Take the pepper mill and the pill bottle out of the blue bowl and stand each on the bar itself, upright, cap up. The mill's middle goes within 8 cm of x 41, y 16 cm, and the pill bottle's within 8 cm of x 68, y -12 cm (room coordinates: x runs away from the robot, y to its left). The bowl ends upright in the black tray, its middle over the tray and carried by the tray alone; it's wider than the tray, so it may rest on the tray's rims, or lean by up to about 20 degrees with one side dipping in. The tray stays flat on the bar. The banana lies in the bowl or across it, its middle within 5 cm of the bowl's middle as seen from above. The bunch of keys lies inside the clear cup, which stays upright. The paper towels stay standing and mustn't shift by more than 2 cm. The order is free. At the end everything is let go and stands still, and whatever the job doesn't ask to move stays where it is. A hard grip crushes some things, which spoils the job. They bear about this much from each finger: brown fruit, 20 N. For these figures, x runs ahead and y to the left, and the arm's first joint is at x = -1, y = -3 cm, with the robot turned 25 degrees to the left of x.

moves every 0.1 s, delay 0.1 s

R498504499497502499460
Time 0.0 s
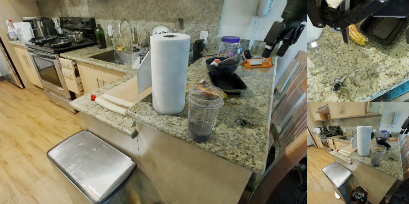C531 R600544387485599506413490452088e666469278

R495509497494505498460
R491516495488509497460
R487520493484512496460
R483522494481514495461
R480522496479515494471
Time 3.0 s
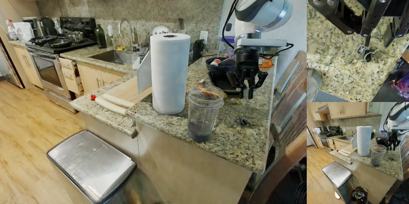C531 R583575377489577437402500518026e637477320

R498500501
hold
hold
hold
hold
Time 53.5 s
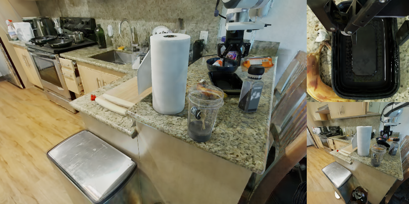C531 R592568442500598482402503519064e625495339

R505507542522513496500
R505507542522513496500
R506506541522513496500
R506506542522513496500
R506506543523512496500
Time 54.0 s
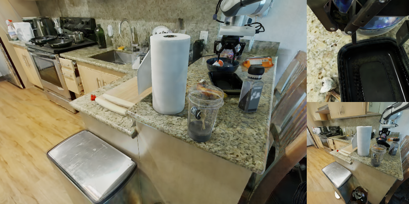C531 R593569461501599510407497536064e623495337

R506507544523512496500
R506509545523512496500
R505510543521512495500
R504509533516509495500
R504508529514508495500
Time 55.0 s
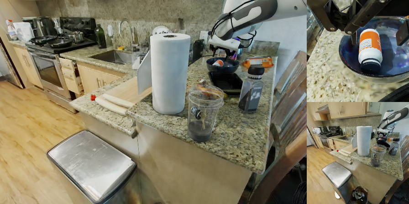C531 R595571484509589545417482553064e617500338

R500501517508502496500
R500501516508502495500
R500501516508502495500
R500501516507502495500
R499501513506501495500
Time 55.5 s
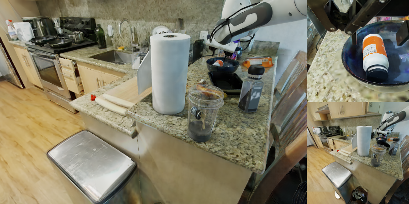C531 R596571488511586550419479555064e616502339

R499501510505500496500
R499500508504500496500
R499500506503500496500
R499500505503500496500
R499500505503499496500
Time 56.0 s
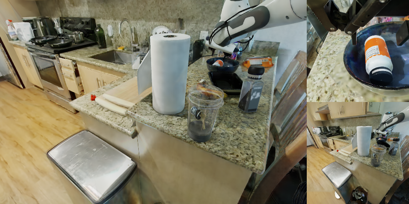C531 R596571489512585552420478555064e615504340

R499501504502499496500
R499501503501499497500
R500501502
hold
hold
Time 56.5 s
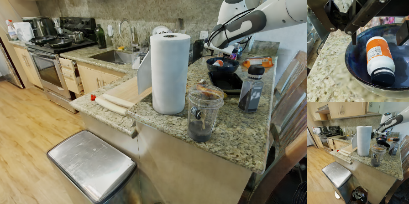C531 R595571490515583554418480554064e613505340

hold
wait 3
R503511501500501501500
R506522504500502501500
R506522504
R507527506
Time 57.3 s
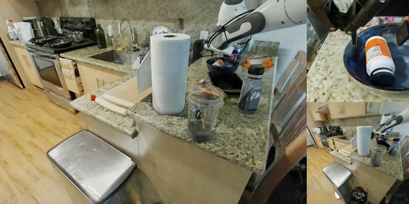C531 R596574491516583554419480555064e613507341

R505527507
R503526506
R502523506
R500517505
R499513505
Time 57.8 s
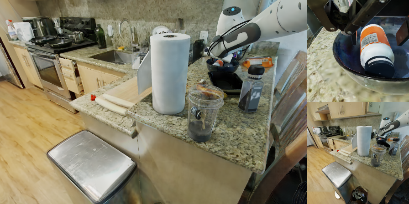C531 R599582493518582554419481556064e612510343

R498511504500501503500
R497511505500501503500
R496512505500500503500
R497512506500500503500
R497512506500500503500
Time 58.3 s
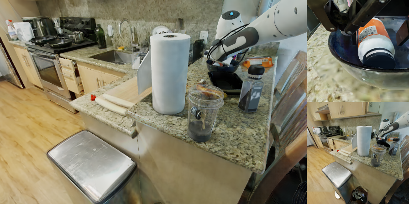C531 R599586493518582553419482556064e612512344

R497509506500500503500
R497506505500500504500
R496504504500500504500
R496503504500500504500
R496502503500500504500
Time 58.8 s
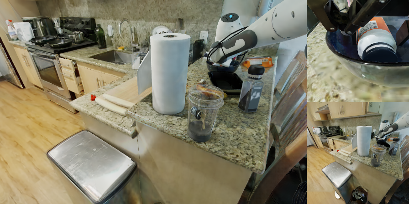C531 R599587494519582554419482556064e612513345

R496503503500500504500
R497503502
R499502502
hold
hold
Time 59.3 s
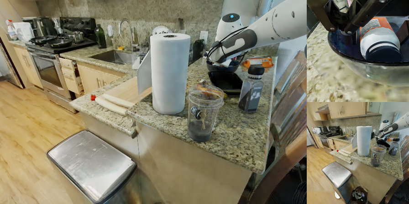C531 R599588495516583554421478557064e613514346

hold
hold
hold
hold
hold
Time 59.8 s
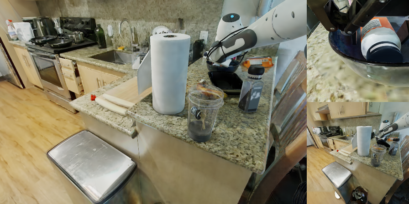C531 R598588495516583554420479556064e613514346

R500500499499500499460
R500500499499500499460
R500500499499500500460
R500500499499500500460
R501501499499500500460
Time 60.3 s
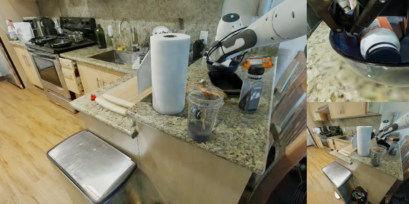C531 R598588495516583554420479556051e613514346

R501501499499500500460
hold
hold
hold
hold
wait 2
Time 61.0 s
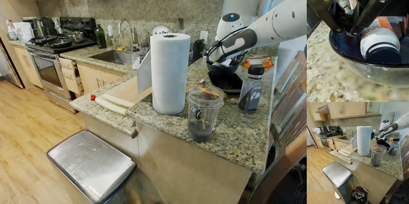C531 R598588495516583553420479556050e613514346

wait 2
R500488499
R500475499
R505458496499504505490
R511444494499508510490
R517445490498512515490
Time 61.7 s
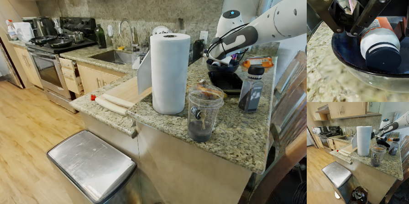C531 R599582495514584552422478558050e615512346

R522452487498515519490
R523465485498517521490
R523477482497517522490
R521484479496518522490
R521486478496518523490
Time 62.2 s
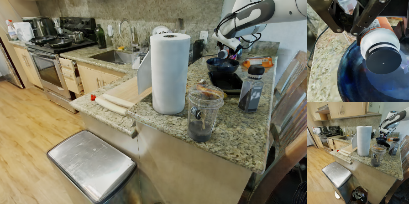C531 R608569493503588548440463571050e622503344

R521486477496518523490
R522486476496518523490
R523487475496518523490
R524488475496518523490
R524490474495518524490
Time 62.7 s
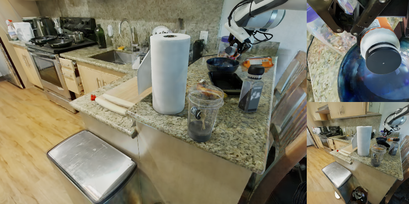C531 R617565489488589545467454582050e628496342

R524492475495519524490
R524495475495519523490
R523497475495519523490
R522500475495519523490
R522503476495519523490
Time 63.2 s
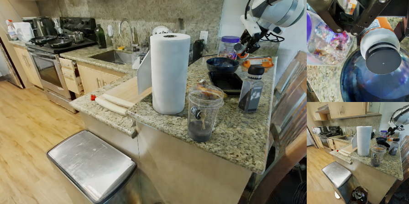C531 R626564485473585545497453588050e636490339

R522506477495519523490
R522508478495519522490
R521511478495519522490
R521512479495520522490
R521513479495520522490
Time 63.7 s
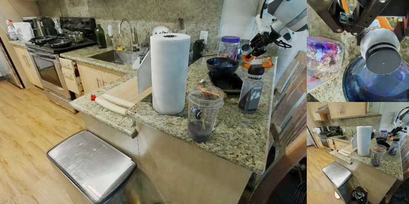C531 R633568481459578547527461588050e641487338

R522513479495520521490
R523513479495519521490
R523513479495519521490
R523513479495519521490
R522513478495517520490
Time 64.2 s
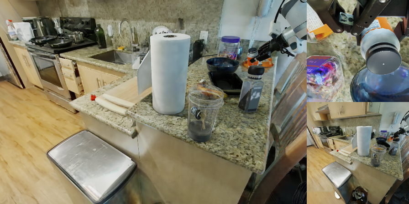C531 R641573479450568554554476581050e646486337

R516509479496513515490
R514508480496511513490
R512506481496510511490
R511506482496509510490
R511506482496509510490
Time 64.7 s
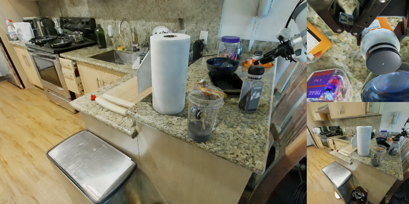C531 R645576477446560559567488573050e649486337

R509505483496507508490
R509506482496507507490
R509506482496507507490
R510506482496508508490
R508505483497506506490
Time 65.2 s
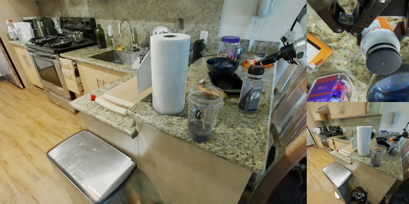C531 R648577476445557561572495569050e650485337

R506504484497505504490
R504502485497503503490
R503502485497503502490
R504502485497502502490
R504502485497503502490
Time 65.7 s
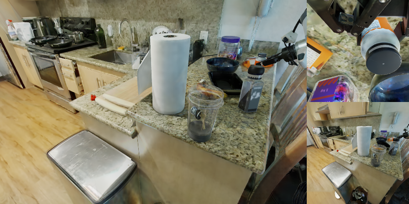C531 R648578475445555562574498568050e650485337

R504502487497503501490
R503501490498502501490
R502500495
R501501499
R501502501
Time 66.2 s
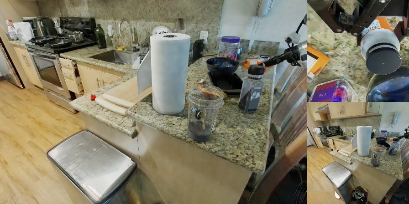C531 R649578471444555562575500567050e651483335

R501502503
R501502503
R501502503
R500502503
R500502502
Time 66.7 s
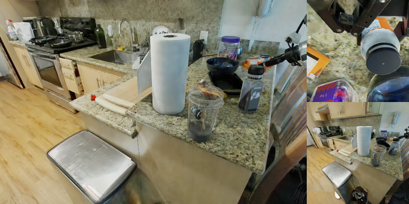C531 R649578471445556562575501566050e651483334

R500502502
R500501502
R500501502
R500501502
R500501502
R500501502
R500501502
R500502502
R500502502
R500502501
hold
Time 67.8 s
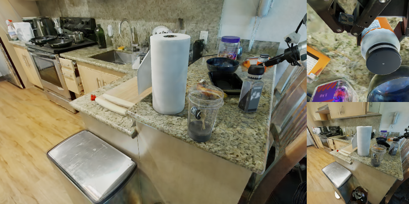C531 R649578472445556562575500566050e651483335

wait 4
R500502498
R499504497
R498506496
R498508496
R498510495
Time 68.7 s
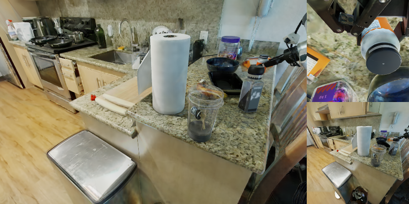C531 R649579472445556562575500566050e651484335

R499509495
R499510496
R499510496
R499509497
R499509497
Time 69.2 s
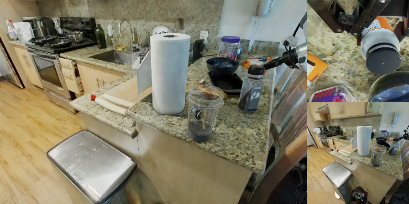C531 R649583471446558561575501566050e650485336

R498510497
R498512497
R498515497
R499518496
R499520496
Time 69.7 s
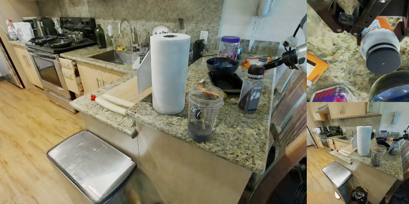C531 R649583472446557562575501566050e650485337

R500500500500500500490
hold
hold
hold
hold
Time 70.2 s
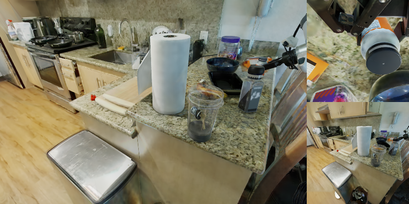C531 R649583472446557562575501566050e650485337

R500500500500500500524
R500500500500500500524
R500500500500500500524
R500500500500500500517
R500501499500500500508
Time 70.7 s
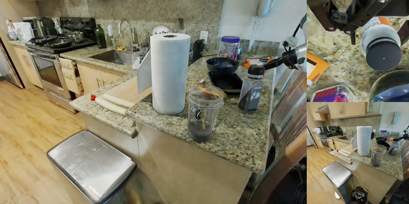C531 R649583472446557562575501566075e650485337

hold
hold
hold
hold
hold
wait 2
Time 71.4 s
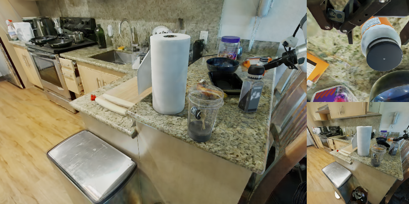C531 R649583472446557562576501565075e651485336

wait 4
R502487497
R503473495
R503455494501497498500
R503439492502494496500
R498445494503489492500
R493458496503484489500
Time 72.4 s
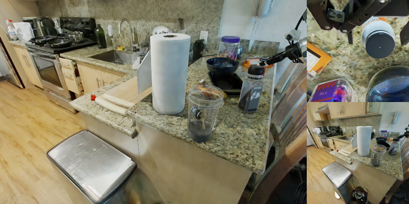C531 R650571471446559560572495570075e652482333

R487475498502481487500
R485487500502480486500
R483492502502479485461
R482493503502478484461
R482493503503477483464
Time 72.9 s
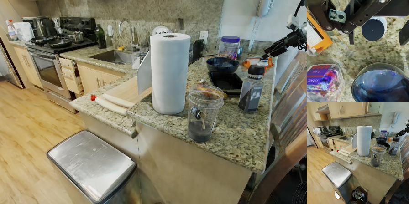C531 R646563470445568549551481584062e652480330

R482494503503477483474
R481496503503477483484
R481498503503477483493
R480501503503477483500
R480503503502476483500
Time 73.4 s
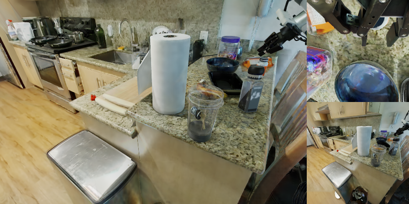C531 R640560470450578538522469593035e650481331

R479506503502476483500
R480509504502476482500
R479512505502476482500
R479514505502476482500
R478515505502477482500
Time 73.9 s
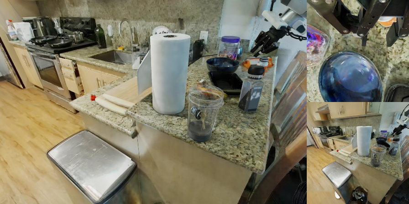C531 R632563470459587528489464593035e646484334

R479515504502477482500
R479515504502476482500
R480513504502477483500
R485510504501482488500
R487509503500485489500
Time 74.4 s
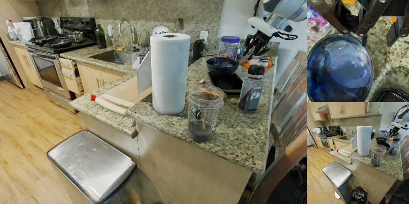C531 R625568471471593523459466585035e642487337

R490508502500486490500
R490507501500487491500
R489506501500488491500
R491505501499490494500
R492505501499491494500
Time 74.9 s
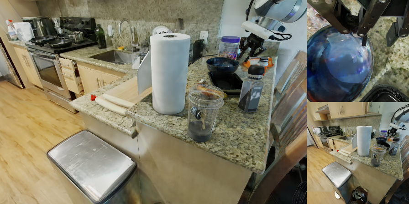C531 R622570472478595522446470578035e639489338

R492505501499490493500
R492505500499490493500
R492504500499492494500
R494503500499494496500
R496502500499496498500
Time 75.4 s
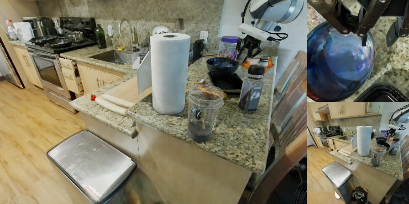C531 R620571472482596521439472574035e637490339

R498501500499497498500
R499501500499497498500
R499501500499497498500
R499501499498497499500
R498501499
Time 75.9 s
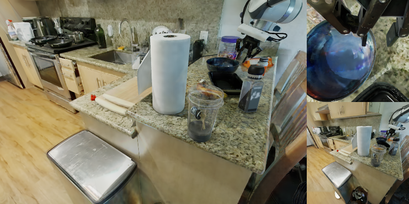C531 R620571472483596520437473573035e637490339

hold
hold
hold
hold
hold
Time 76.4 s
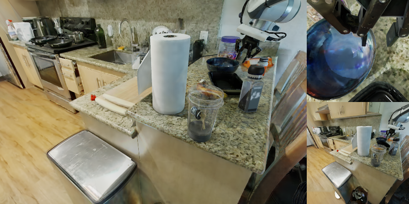C531 R620572472483597519436475572035e636491340

hold
R498509501
R497518502
R498517502
R498520503
R497519505
